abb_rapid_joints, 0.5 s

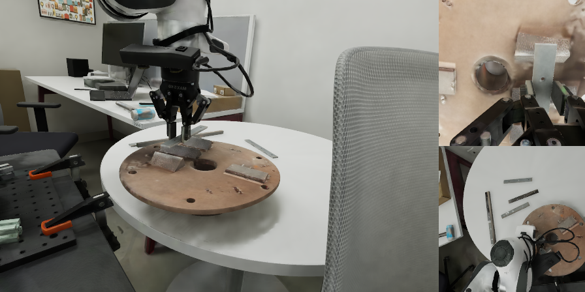R joints -10 -6 2 -159 0 154 -42, 380 -51 135, 0 0 -100, -56 83 0, 22. Camera 150 -499 298, 57 75 -34, 81 -58 9
MoveAbsJ [-9.8,-6.3,1.9,-159.5,0.5,153.9,-41.9], vmax, fine, tool0;
g_MoveTo 22.2;

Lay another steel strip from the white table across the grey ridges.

MoveAbsJ [-9.8,-3.0,1.9,-159.7,0.3,157.4,-42.1], vmax, fine, tool0;
g_MoveTo 47.9;
